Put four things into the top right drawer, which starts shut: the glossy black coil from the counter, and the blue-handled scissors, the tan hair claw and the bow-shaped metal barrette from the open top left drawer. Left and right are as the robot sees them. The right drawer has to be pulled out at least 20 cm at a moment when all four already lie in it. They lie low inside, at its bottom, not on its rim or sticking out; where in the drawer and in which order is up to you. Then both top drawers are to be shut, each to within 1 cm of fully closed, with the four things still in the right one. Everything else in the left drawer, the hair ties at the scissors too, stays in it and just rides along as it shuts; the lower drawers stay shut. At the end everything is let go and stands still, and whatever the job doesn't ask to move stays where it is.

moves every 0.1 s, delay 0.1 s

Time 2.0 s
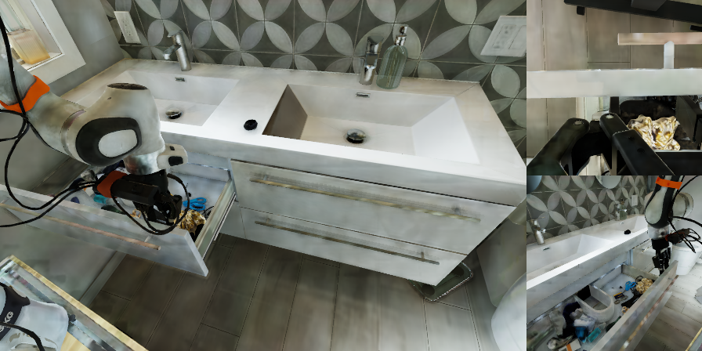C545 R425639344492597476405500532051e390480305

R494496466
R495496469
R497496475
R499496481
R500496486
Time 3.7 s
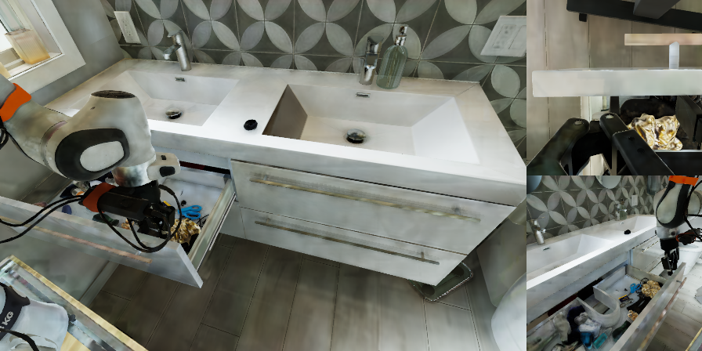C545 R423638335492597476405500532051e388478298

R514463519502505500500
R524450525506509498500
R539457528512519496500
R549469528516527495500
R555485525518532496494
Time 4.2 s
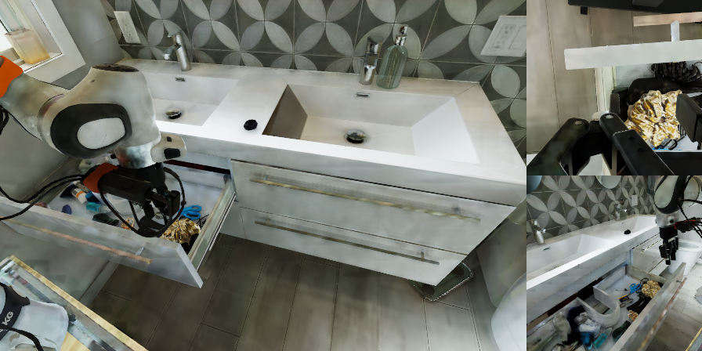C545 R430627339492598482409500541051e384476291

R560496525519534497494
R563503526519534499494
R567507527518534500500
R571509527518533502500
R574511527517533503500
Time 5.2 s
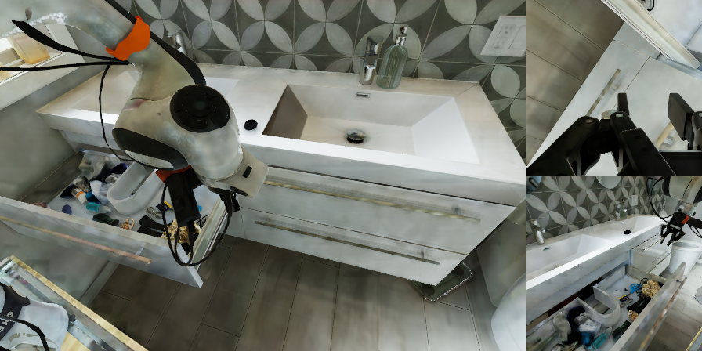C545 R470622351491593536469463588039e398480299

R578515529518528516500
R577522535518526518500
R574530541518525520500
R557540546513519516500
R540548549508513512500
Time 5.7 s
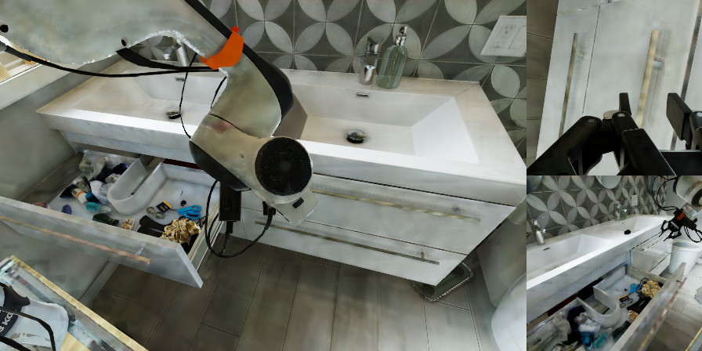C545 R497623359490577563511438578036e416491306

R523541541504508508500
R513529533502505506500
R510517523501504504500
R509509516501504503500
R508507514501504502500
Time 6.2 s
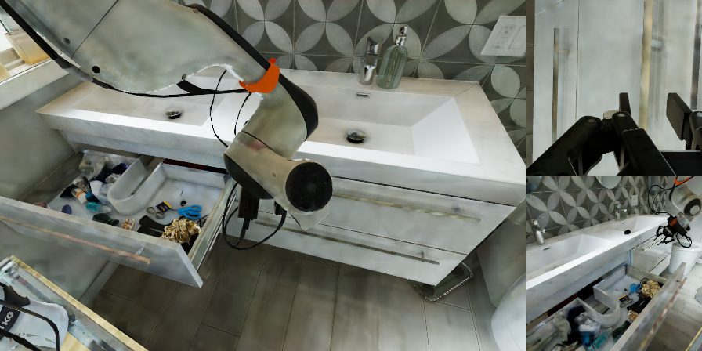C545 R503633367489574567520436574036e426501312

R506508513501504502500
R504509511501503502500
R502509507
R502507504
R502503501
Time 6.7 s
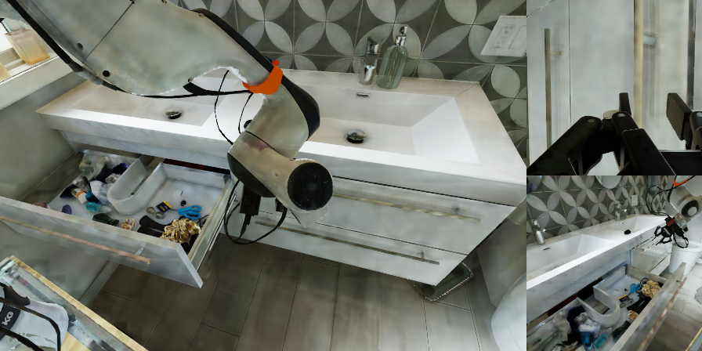C545 R504634370489572568524435572036e427503313

R502500499
R501498499
R501498499
R500498499
R499498499
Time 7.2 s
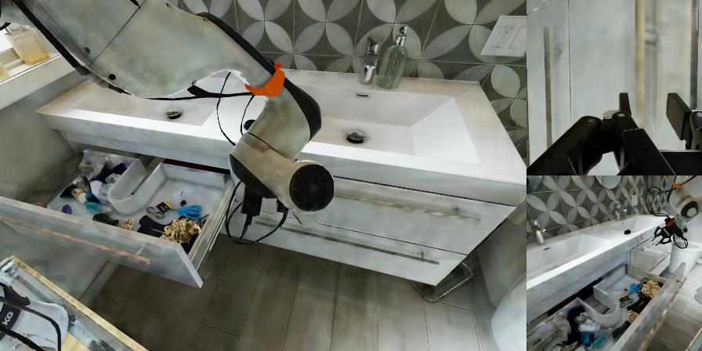C545 R505635371490572568524435572036e428504313

R499499499
R498499499
R498498499
R498498499
R498498499
R497507508
R496515516
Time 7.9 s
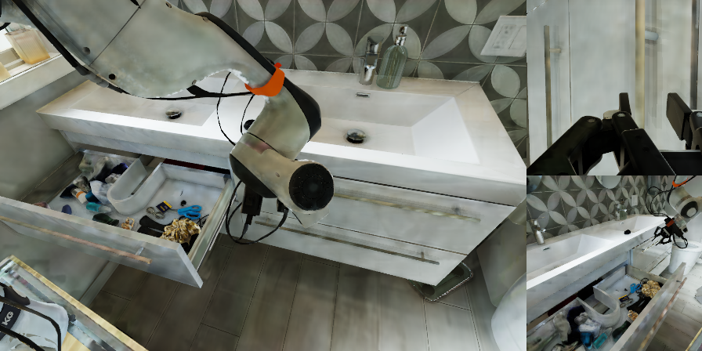C545 R505635371490573568524435572036e428504314

R495522522
R496529523
R499528519
R503525515
R505519510499498498500
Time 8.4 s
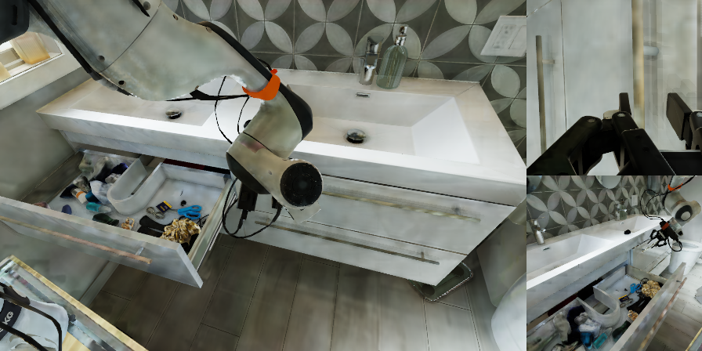C545 R502640377490572569526436572036e429506315

R506515508499498498500
R505512506499498498500
R505510505499498498500
R504509504
R504509504
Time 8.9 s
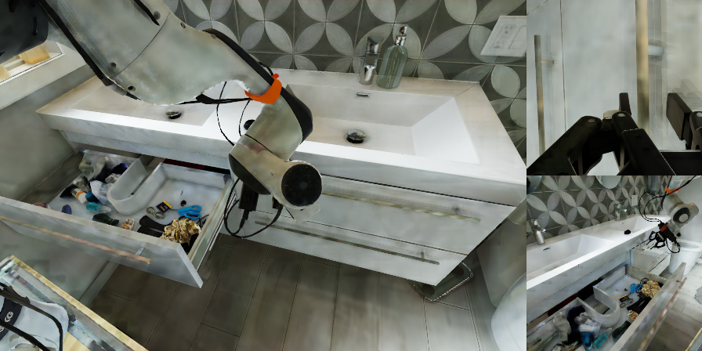C545 R502642379489572568526436572036e430508317

R503509503499498498464
R503510503499498498464
R502509502499499498467
R502507501499499499476
R499504492499499499485
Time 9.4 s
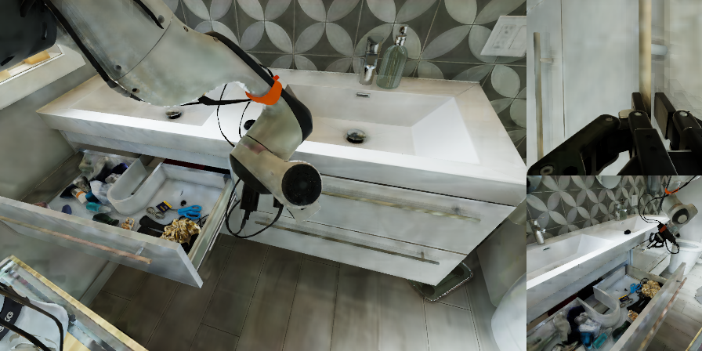C545 R503644380490573568525436573013e431509318

R497501484500500499490
R492501469500500500490
R487501454500500500490
R480501434
R474501417
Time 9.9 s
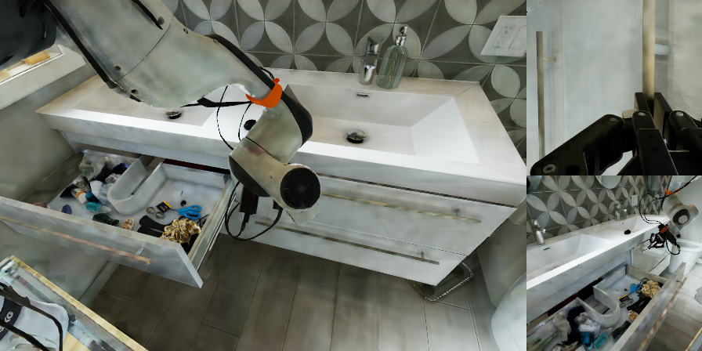C545 R502644378490572568524435572011e430509317

R470501405
R467501399
R467501398
R468501399
R469500402
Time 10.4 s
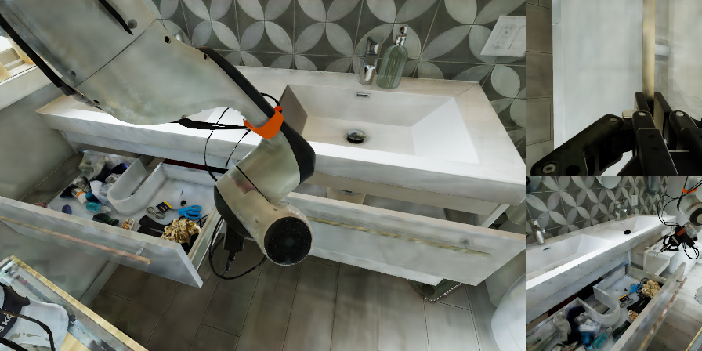C545 R494644353489571569523434571011e429503309

R470500405497501500490
R471500408
R471500410
R473500415
R475500421
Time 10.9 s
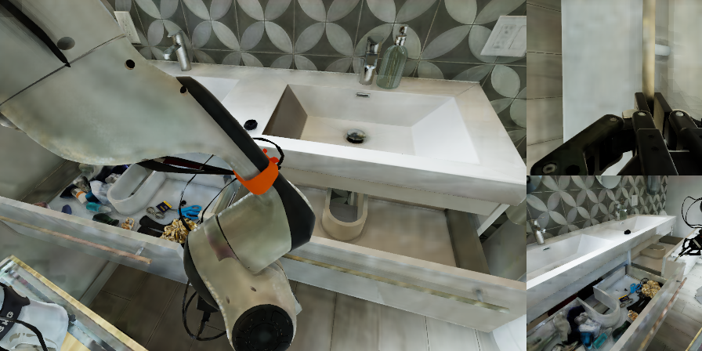C545 R485644325489571569523434572011e428498299

R479500433
R483500444
R489500461
R494500475
R497500484
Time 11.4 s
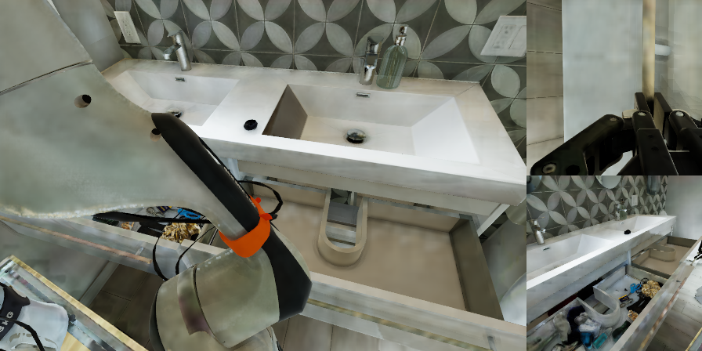C545 R479644307490572569523435572011e428496292

R499500488
R499500489
R499500489
R499500489
R499500489
R499500489
R499500489
R499500489
R499500489
R499500489
R500500494498500500522
R502500498498500500522
R503490490498500500521
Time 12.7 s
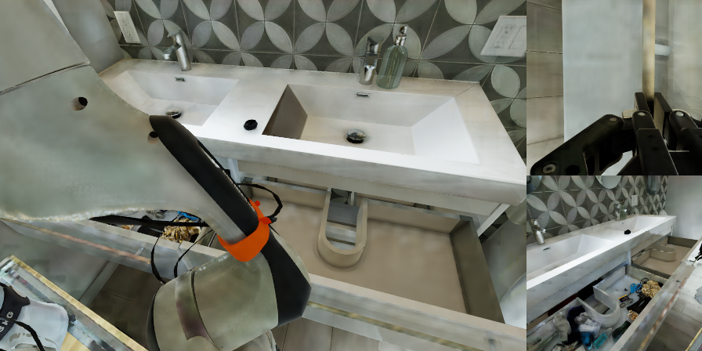C545 R479644306490572568523435572015e428496292

R501479485500500501513
R497457479497501502507
R494436477495502502500
R492418496492504502507
R489410517489505501500
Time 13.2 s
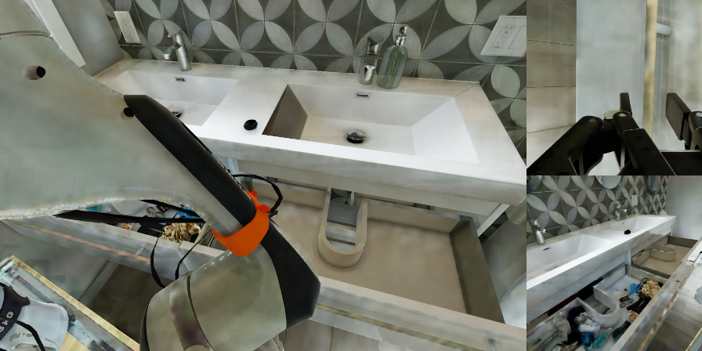C545 R483636298491577563523440576035e423492290

R484424548487505501508
R481442570487504500500
R479463582487504501507
R480479584487503501500
R483488581486503501507
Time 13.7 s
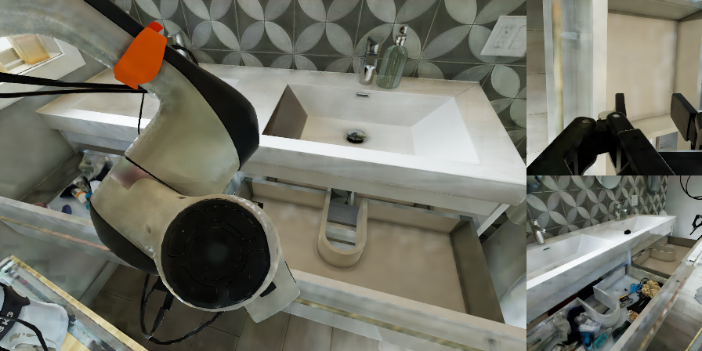C545 R485613318495586550526453584045e400479287

R488491578486503501500
R491491576486504501506
R496489577487504501500
R501489577486504501508
R504492577486503501500
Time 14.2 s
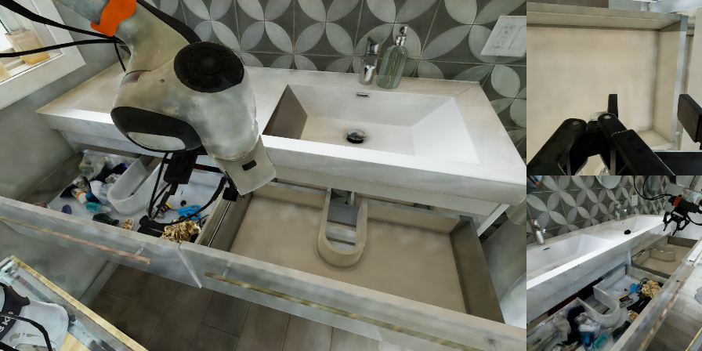C545 R482608352497594535528467590054e395479295

R507493577485503500507
R508493577484503500500
R508489576484503501506
R508485576484503502500
R510481572483503502506
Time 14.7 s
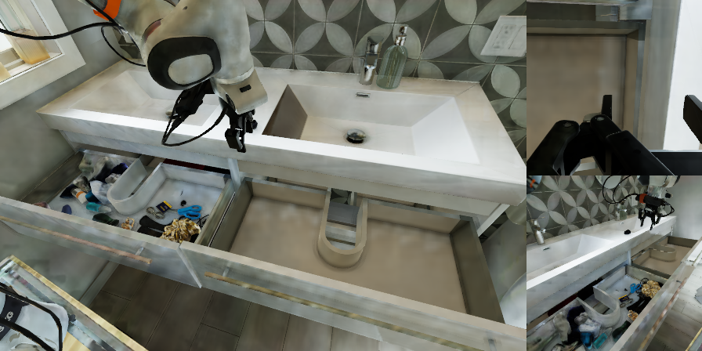C545 R482603384500598520529481594063e399483308

R512478570483503501500
R512480558484503501505
R512482548486503500500
R512490526489503500500
R511495508492502501500
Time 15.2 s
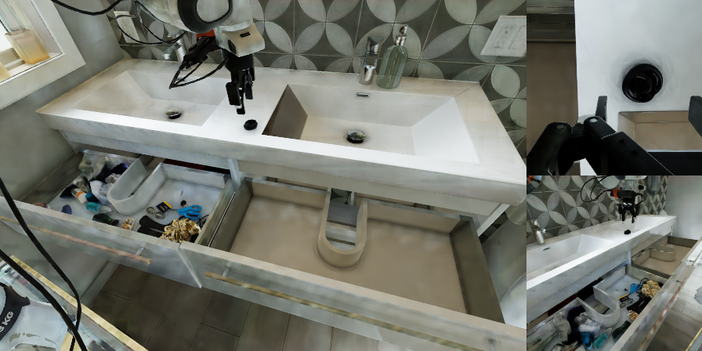C545 R482595411501600506529494595070e403492323

R510498495493502501500
R508498489494502501500
R506496487495502501500
R505496486495503501500
R503496488497502501500
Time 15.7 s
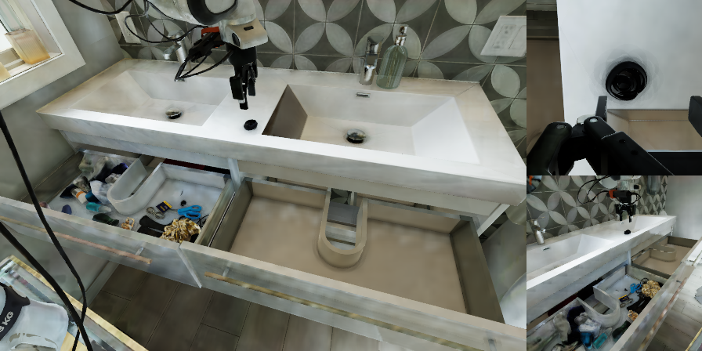C545 R484595414500600502529498596070e405496327

R502498493
R499499496
R498500499
R497500500
R497500501
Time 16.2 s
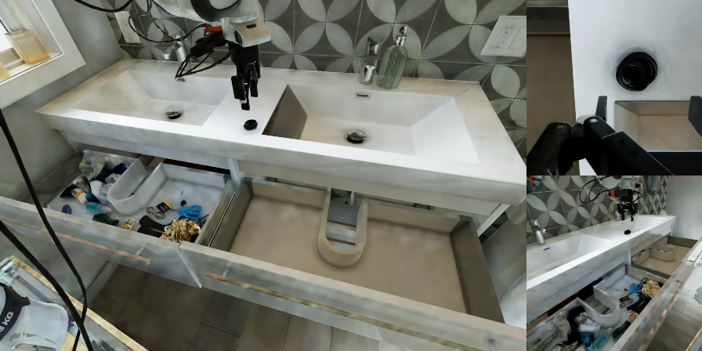C545 R486594411500600500531500595070e405496327

R497500501
R498500501
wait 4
R498511499
R496523500
R496536500
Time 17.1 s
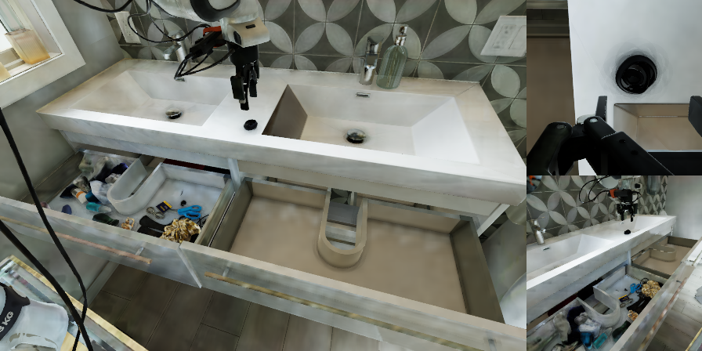C545 R485595411499600500531501595070e406496327

R498546502
R500545502
R501540503
R502529503
R502521504
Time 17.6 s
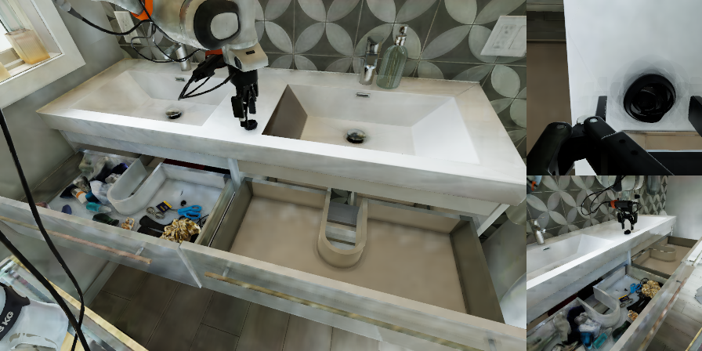C545 R483609411499600498530502595070e407499330

R502512504
R502507504
R502505504502501499460
R501504503502501499460
R500504503502501500460
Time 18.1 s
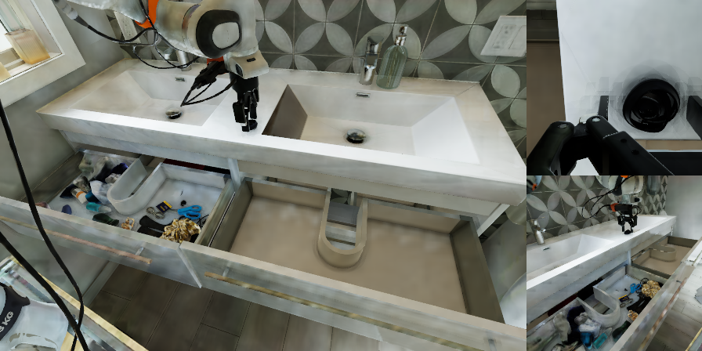C545 R484612411500600498530502595062e407500331

R500504502502501500460
R499502501501500500460
R500502501501500500460
R499495501501500500460
R499488501500500500460
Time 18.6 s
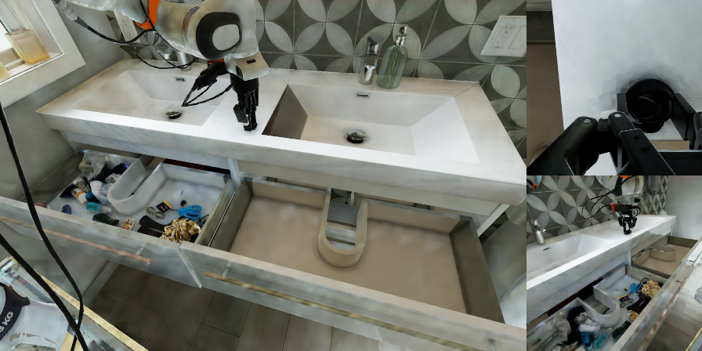C545 R484612411500600499531501595041e407500331

R499476501500500500460
R499463500
R499455500
R497452497
R497463495
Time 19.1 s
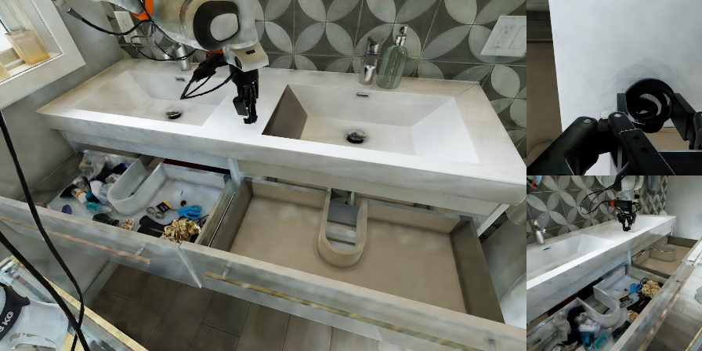C545 R484605413501600502531498595041e407499329

R498476494
R499487493497500501490
R499493493496500501490
R500494493496500501490
R500493493497500500490
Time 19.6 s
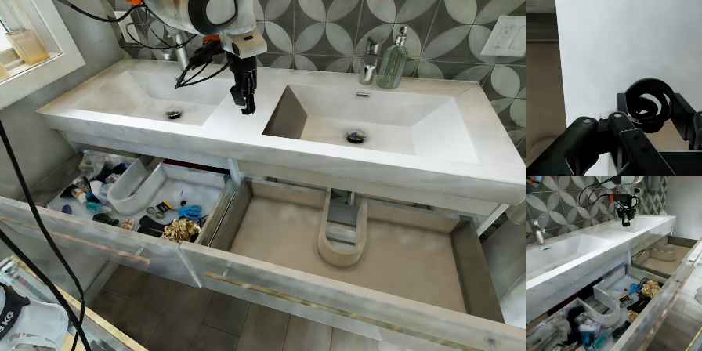C545 R484599413500600502531498595041e405496327

R501493495
R501494497
R500495498
R499497499
hold
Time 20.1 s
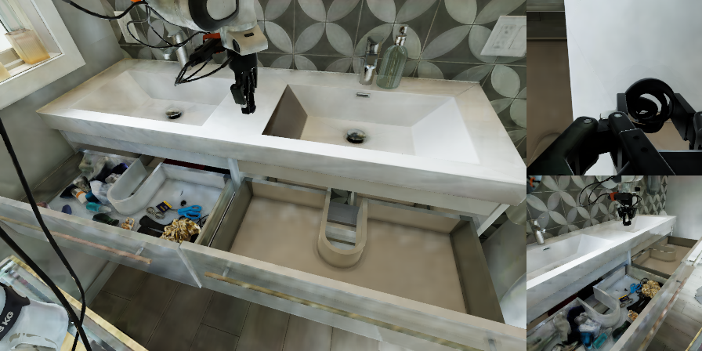C545 R484598412500600500531500595041e405496327

hold
hold
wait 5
R505504486
R511508473
R518514445
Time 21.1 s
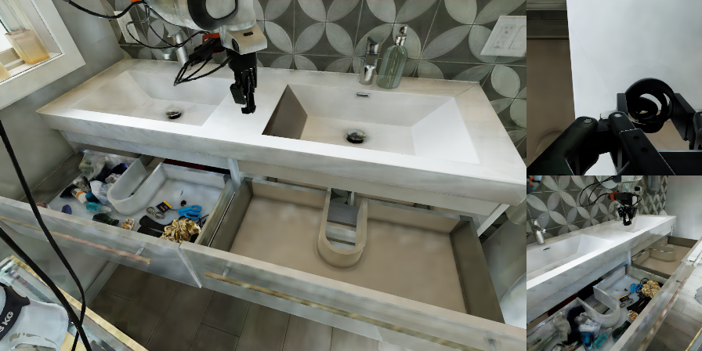C545 R484598410500600499532501595041e405496326

R523519424
R524527408
R521532401502497500490
R518541409503497500490
R517547420503497500490
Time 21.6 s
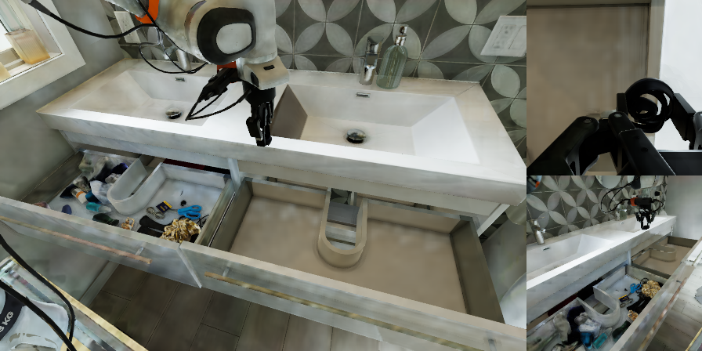C545 R495608381500600497533503594041e407492319

R517555436504497500490
R519561448504498500490
R524567458504498499490
R528572464503498499490
R530578471503498499490
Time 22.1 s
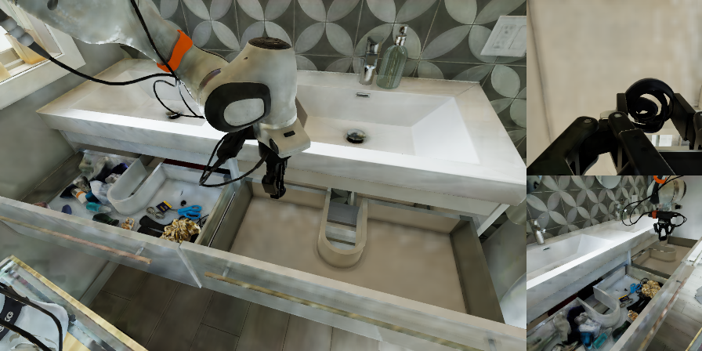C545 R502628354499600497532503595041e414494316

R530582477503498499490
R529587487503499499490
R528590496503499499490
R524585506503499499490
R521578513503499499490
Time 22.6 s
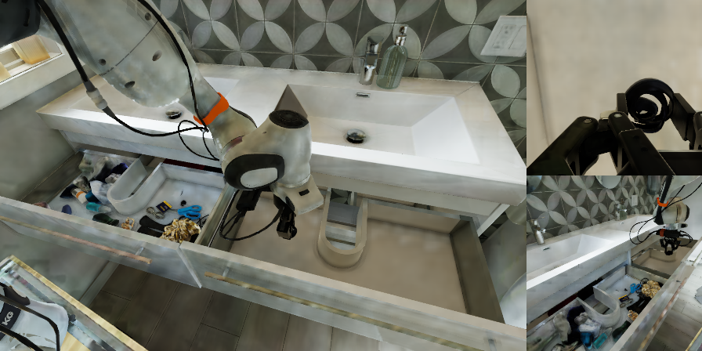C545 R508656344499600497532504595041e428509320

R518562515504499499490
R517549513504499498490
R516534510504499498490
R514524507504500498490
R512515507505500499490
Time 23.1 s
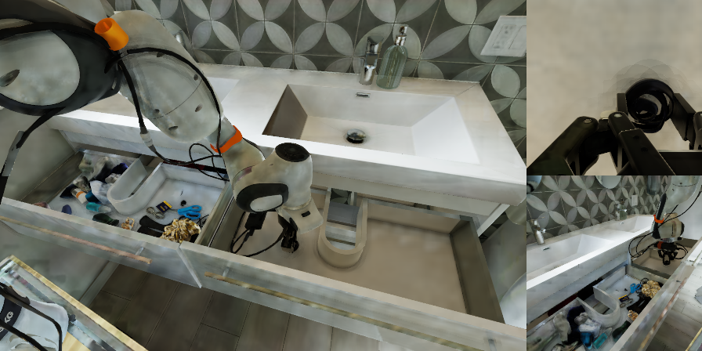C545 R510675346499600496531504595041e436524325

R511510506505500499490
R510507506505500499490
R509507505504500499490
R508507505504500499490
R507507505504499499490
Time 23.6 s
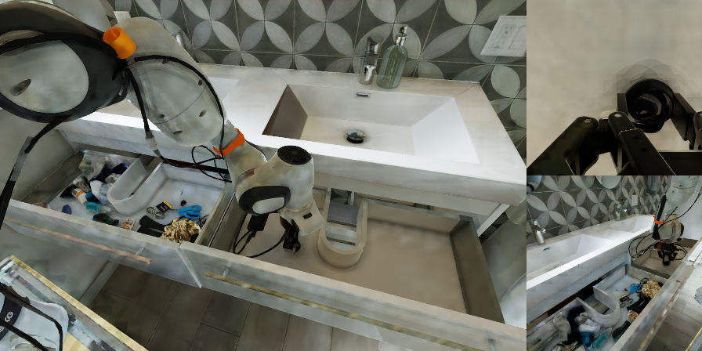C545 R511676346499600497531503595041e437526324

R506507504503499499490
R505506502
R503504501
R501501501
hold
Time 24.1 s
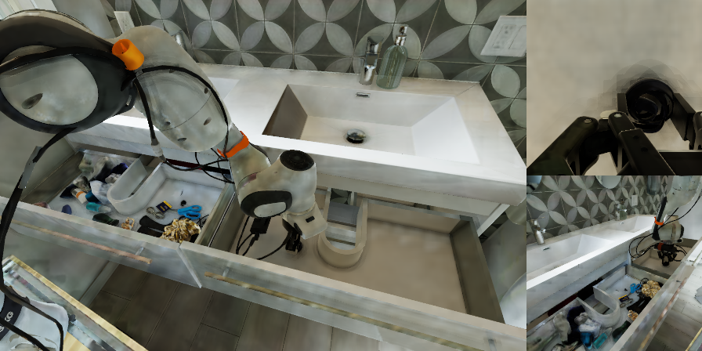C545 R513679347500600500531500595041e438528324

R499498501
hold
R499498499
R499498499
R499498499
R499498499
R499499499
R499499499
R499498499500500500516
R499498499500500500516
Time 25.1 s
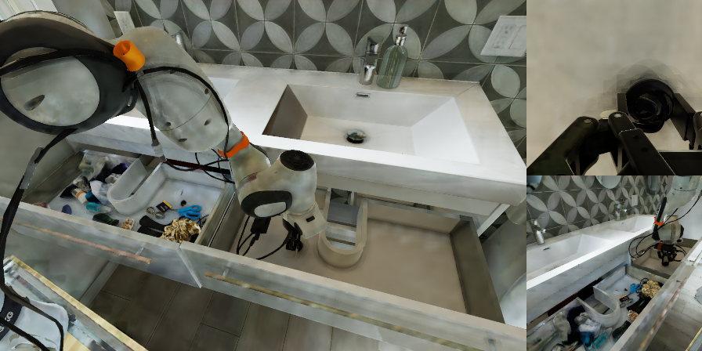C545 R513679347500600500531500595041e438528323

R499484499500500500516
R499470499500500500510
R495446500
R488427499499498501500
R463425506498497502500
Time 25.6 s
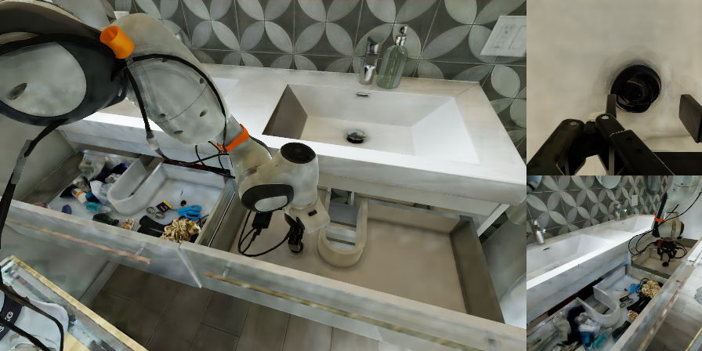C545 R515671349502600501531498595056e436523323

R441430513498496503500
R418452519497496503495
R406470521497497503495
R403484521497497502495
R406490520497498500500
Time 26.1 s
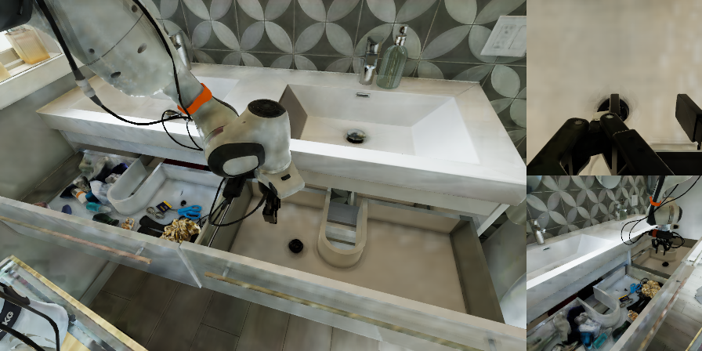C545 R495652359500600502525498597051e421504323

R410493521497498499500
R412493522498498499500
R413493523
R414493524499498499500
R415495525
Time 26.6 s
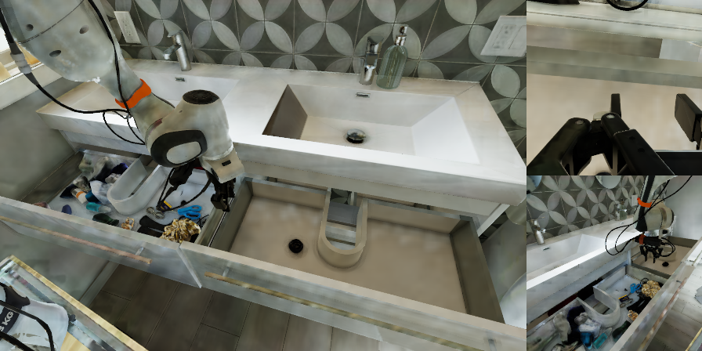C545 R461651370499600500521500598050e406496327

R416497526499498499500
R419504525500498499494
R422510525500498499494
R441522517500499499494
R460532511499499499500
